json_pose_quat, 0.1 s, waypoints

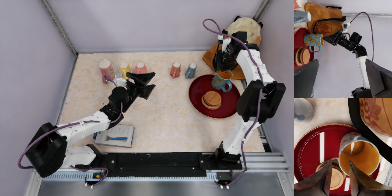R 463 -354 147, 49 4 -87, 9 -100 0, 31. L 315 22 263, 85 -53 -1, 1 -1 100, 86. Camera -107 17 855, 49 4 -87, 1 -100 -4
{"right": {"position": [0.463, -0.354, 0.147], "rotation": [0.012, -0.965, -0.043, -0.257], "gripper": 0.031}, "left": {"position": [0.315, 0.022, 0.263], "rotation": [0.615, 0.622, 0.344, 0.340], "gripper": 0.086}}

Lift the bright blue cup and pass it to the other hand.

{"right": {"position": [0.456, -0.356, 0.123], "rotation": [0.013, -0.965, -0.044, -0.257], "gripper": 0.030}, "left": {"rotation": [0.614, 0.625, 0.340, 0.342], "gripper": 0.087}}
